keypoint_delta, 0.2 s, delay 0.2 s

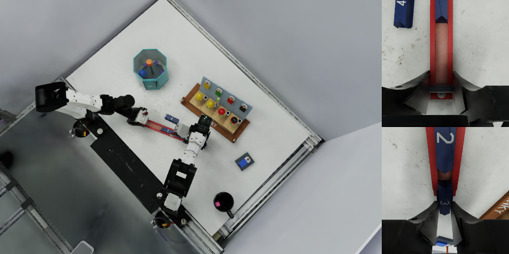R 43 1458 246, -15 99 6, 36 0 93, 19. L -238 1467 357, 71 64 -28, -37 0 -93, 40. Camera 1487, 0 98 22, 100 0 0

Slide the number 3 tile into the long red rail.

R465499514499499521485499486 L500500500515500537486500463
